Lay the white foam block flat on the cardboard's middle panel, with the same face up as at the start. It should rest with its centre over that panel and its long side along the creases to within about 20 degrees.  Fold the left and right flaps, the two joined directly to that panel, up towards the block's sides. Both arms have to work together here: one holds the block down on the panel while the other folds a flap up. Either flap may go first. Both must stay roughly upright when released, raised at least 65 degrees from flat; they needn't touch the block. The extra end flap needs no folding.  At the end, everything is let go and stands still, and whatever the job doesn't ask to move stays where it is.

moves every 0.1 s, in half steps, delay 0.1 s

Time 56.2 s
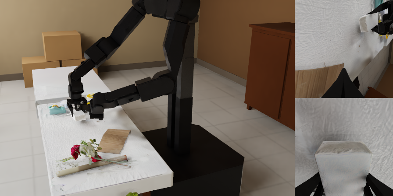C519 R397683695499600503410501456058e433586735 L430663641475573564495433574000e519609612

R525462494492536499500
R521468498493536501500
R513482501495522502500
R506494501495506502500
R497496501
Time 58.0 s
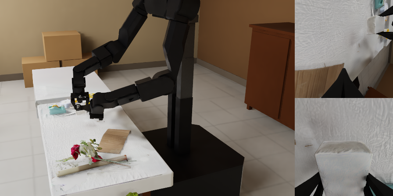C519 R402676694500600500402500480058e444593745 L430663641475573564495433574000e519609612

B498519496
B497520496
B496520496
B495520495
B495520495
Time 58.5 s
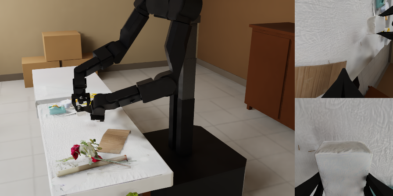C519 R405676690500600500402500481058e446593741 L433663637475573564496433574000e521609607

B495520495
B495520495
B495520495
B495520495
B495520495
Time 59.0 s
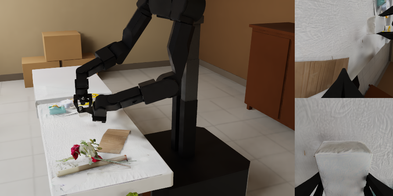C519 R408676687500600500402500482058e451593738 L435663633476573564497433574000e524609603

B495520495
B496520495
B496520495
B496520495
B495520495
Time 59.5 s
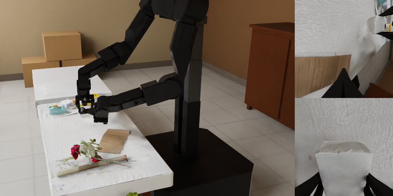C519 R411676684500600500401500483058e455593734 L438663629477573565497433574000e526609598

B495520495
B495520495
B495520495
B495520495
B495520495
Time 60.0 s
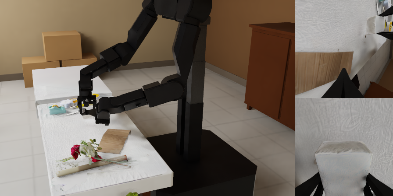C519 R415676680500600500401500484058e459593730 L441663626477573565498433574000e528609593

B495520495
B495520495
B495520495
B495520495
B495520495
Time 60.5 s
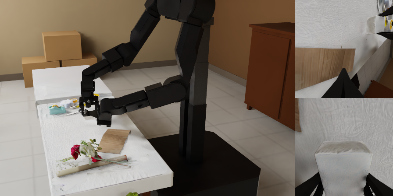C519 R418676677500600500401500486058e463593726 L443663622478573565499433574000e530609588

B496520495
B496520495
B496519495
B495519495
B495519495
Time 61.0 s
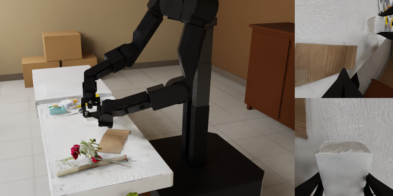C519 R421676674500600500401500487058e466593722 L446663619479573566500433574000e532609584

B495520495
B495520495
B495520495
B495520495
B495520495
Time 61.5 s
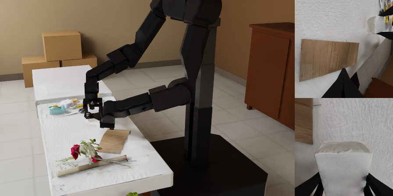C519 R425676670500600500401500488058e470593718 L448663615480573566501433574000e535609579

B495520495
B495520495
B495520495
B495520495
B496520495
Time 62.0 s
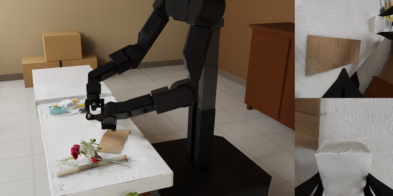C519 R428676667500600500401500490058e474593714 L451663611481573566502433574000e537609574

B496520495
B496519495
B495519495
B496515497
B497510498
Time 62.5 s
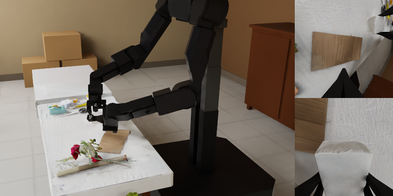C519 R431676663500600500400500491058e477593710 L453663607482573566503433574000e538609569

B497506499
hold
hold
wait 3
R503500497501516498500
R507500492499532497500
